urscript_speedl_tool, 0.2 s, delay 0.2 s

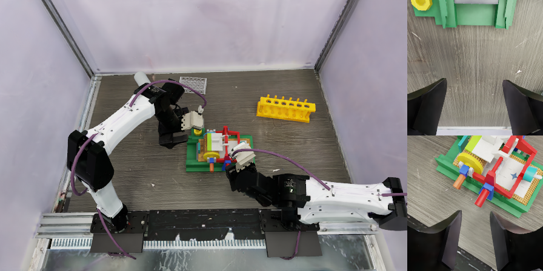R 76 786 308, -45 51 74, 86 1 52, 40. L -142 793 452, 26 96 1, 1 0 -100, 79. Camera 950, -3 87 50, 100 3 0

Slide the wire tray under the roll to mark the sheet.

halt
